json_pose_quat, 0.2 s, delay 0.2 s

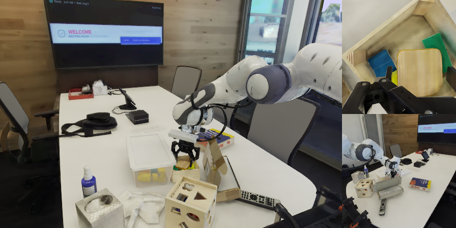R 706 145 43, -14 19 -97, 78 63 1, 78. Camera -110 582 643, 86 -38 -34, -40 -91 2
{"arm": {"position": [0.706, 0.145, 0.043], "rotation": [0.105, -0.427, -0.896, -0.057], "gripper": 0.078}}

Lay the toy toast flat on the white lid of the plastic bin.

{"arm": {"position": [0.707, 0.145, 0.042], "gripper": 0.074}}
